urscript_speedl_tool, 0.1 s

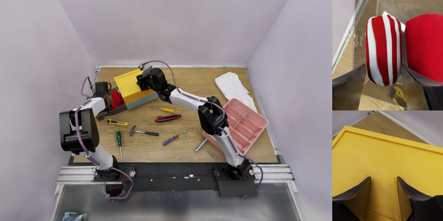R -148 692 602, -70 22 68, 70 0 72, 42. L -394 800 465, -54 74 40, 79 29 53, 57. Camera 854, 0 87 50, 100 0 0

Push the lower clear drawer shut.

speedl(in_tool([0.000, 0.000, 0.000, 0.00, 0.00, 0.00]), a=5) # right
rq_move(129) # right
speedl(in_tool([0.097, -0.033, -0.088, -0.05, 0.10, -0.04]), a=5) # left
rq_move(86) # left
